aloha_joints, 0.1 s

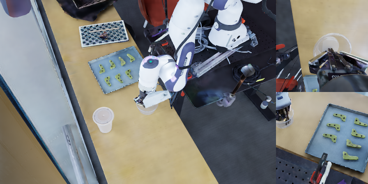R joints 28 50 -8 -119 21 171 87, 519 155 16, 5 -3 -100, 99 10 5, 5. Camera 849 869 1241, -22 -54 -82, -93 38 0
[0.497, 0.881, -0.138, -2.077, 0.364, 2.978, 1.520, 0.06]

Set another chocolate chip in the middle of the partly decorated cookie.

[0.501, 0.868, -0.142, -2.088, 0.365, 2.975, 1.517, 0.00]
